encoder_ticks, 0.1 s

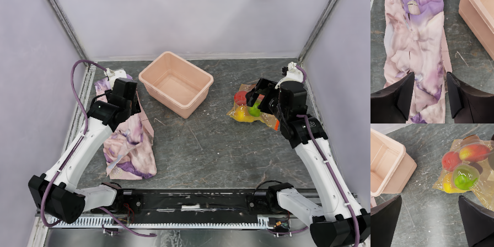R joints 12 57 61 -30 5 26, 315 -233 284, 89 11 -44, -6 -93 -36, 85. L joints -22 71 70 -47 -30 -27, 316 254 234, 73 23 -64, 28 -96 -3, 48. Camera -162 7 960, 48 3 -87, 1 -100 -3
2183,2698,2743,1706,2109,2346,85,1793,2852,2844,1513,1709,1745,48

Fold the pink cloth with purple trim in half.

2183,2698,2743,1706,2109,2346,85,1898,2720,2807,1532,1806,1872,50
